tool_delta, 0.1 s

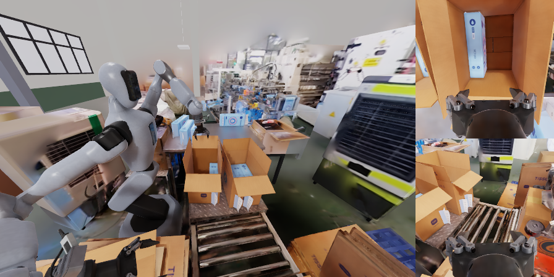R -140 502 171, 69 60 42, 53 -1 -85, 90. L -44 506 932, 12 97 22, -99 12 3, 89. Camera 682, 0 47 88, 100 0 0

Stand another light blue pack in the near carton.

L443524482499504502501
